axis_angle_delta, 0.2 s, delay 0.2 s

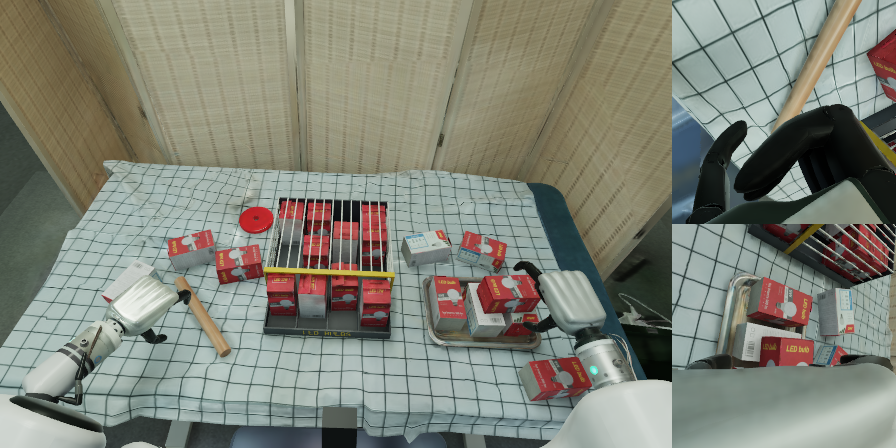R 351 -354 182, 43 45 -78, 84 13 53, 96, tips -16 72 137, -24 156 139, -30 84 91, -39 83 66, -55 82 58. L 329 329 107, 14 -27 -95, 88 -42 25, 67, tips 2 81 134, 17 138 149, 20 81 84, 34 84 73, 49 86 63. Camera -44 12 827, 66 -1 -75, 1 -100 2

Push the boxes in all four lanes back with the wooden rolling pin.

left position: 0.4 -1.2 -0.7; rotation: 0.58 0.12 -0.81 4.9; gripper: 6.0; thumb: 0.0 0.2 -0.1; index: 0.0 -0.2 0.0
